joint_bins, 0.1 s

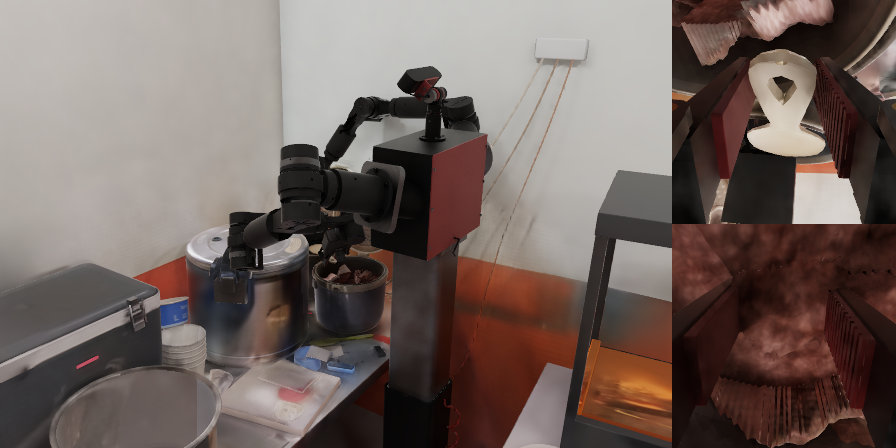R joints -7 66 119 52 -18 34 41, 538 -286 94, -1 -1 -100, -49 -87 1, 40. L joints 22 93 -1 -98 -15 78 80, 344 -117 232, 52 -45 -72, 56 82 -11, 32. Camera -763 1386 1045, 55 -76 -34, -81 -59 0

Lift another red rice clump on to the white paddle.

129 128 128 128 128 129 128 122 128 128 128 128 128 128 128 0
